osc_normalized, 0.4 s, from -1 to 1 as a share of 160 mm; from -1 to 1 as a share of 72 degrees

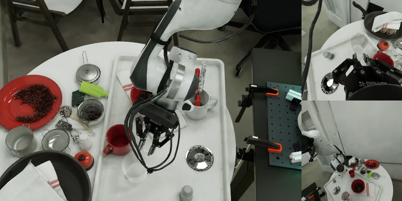R 521 116 132, 25 60 -76, 92 -40 -1, 27. Camera 441 567 1132, 8 -53 -84, -99 -14 0

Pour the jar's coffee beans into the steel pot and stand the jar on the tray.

[-0.002, -0.003, -0.130, 0.011, -0.006, -0.009, 0.99]
